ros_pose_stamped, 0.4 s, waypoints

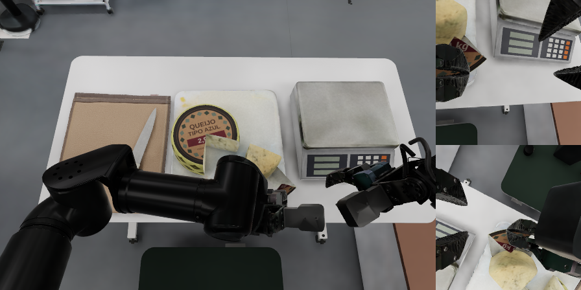R 316 -290 196, 8 22 -97, 87 46 18, 42. L 319 -190 103, 32 -46 -82, -94 -6 -33, 0. Camera 170 -9 866, 37 0 -93, 2 -100 1
right_pose: {position: {x: 0.3163, y: -0.2900, z: 0.1957}, orientation: {x: -0.505, y: -0.855, z: -0.116, w: 0.019}}
right_gripper: {position: 0.0421}
left_pose: {position: {x: 0.3187, y: -0.1902, z: 0.1032}, orientation: {x: 0.667, y: -0.684, z: 0.292, w: 0.048}}
left_gripper: {position: 0.0000}

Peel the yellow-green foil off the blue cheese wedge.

right_pose: {position: {x: 0.3162, y: -0.2898, z: 0.1954}, orientation: {x: -0.505, y: -0.855, z: -0.116, w: 0.019}}
right_gripper: {position: 0.0424}
left_pose: {position: {x: 0.2934, y: -0.2037, z: 0.0740}, orientation: {x: 0.682, y: -0.668, z: 0.275, w: 0.116}}
